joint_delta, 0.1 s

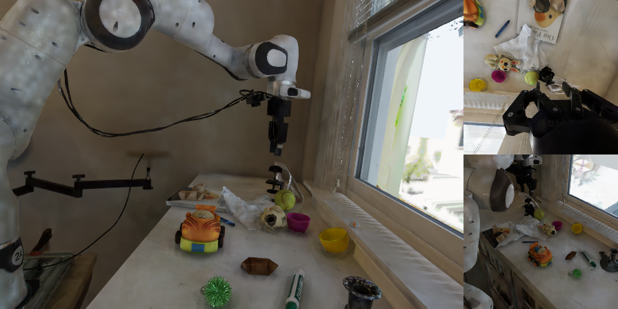R joints 7 26 14 -76 -7 104 30, 667 214 169, 2 1 -100, 15 99 1, 61. Camera 329 -562 266, 24 96 -14, 97 -23 8

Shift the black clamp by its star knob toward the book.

R508535499547491477488499
